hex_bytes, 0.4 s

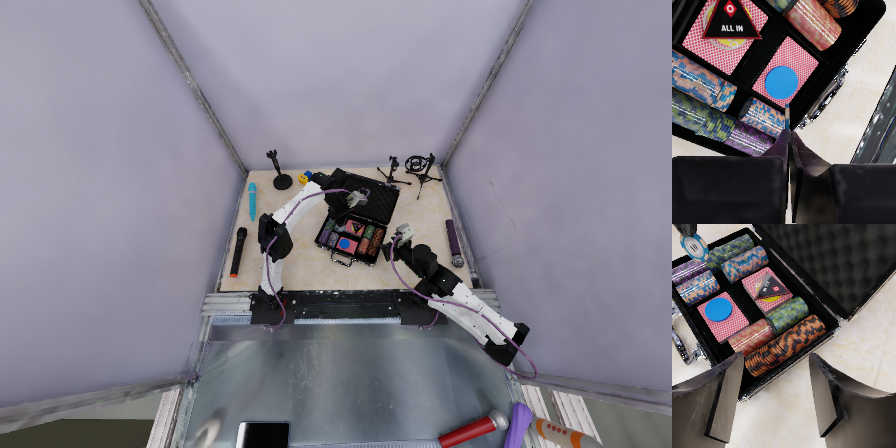R 173 807 364, -50 28 82, 85 0 52, 55. L -11 815 457, 44 89 -14, 24 -27 -93, 2. Camera 978, -4 87 49, 100 4 0

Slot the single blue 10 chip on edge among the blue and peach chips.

7FE8027FD8047FB8005FD78377081E887775B62FFF
